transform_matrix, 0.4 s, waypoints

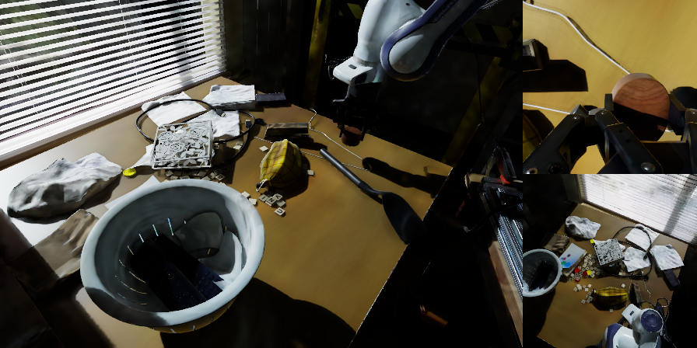R 407 -310 63, 2 1 -100, -100 0 -2, 52. Camera 479 465 545, 17 -74 -65, -97 -24 2
matrix: 0.004 -1.000 0.024 0.407 -1.000 -0.004 0.006 -0.310 -0.006 -0.024 -1.000 0.063; gripper: 0.052

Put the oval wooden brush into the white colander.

matrix: -0.405 -0.914 -0.003 0.467 -0.914 0.405 0.002 -0.185 0.000 0.004 -1.000 0.154; gripper: 0.012
